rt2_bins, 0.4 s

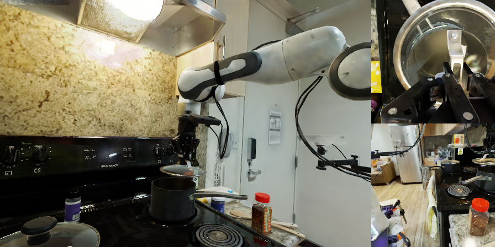R 678 -140 207, 3 1 -100, 34 94 2, 18. Camera 348 503 336, 46 -89 2, -89 -46 5

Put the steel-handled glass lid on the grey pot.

0 129 127 128 128 129 129 255
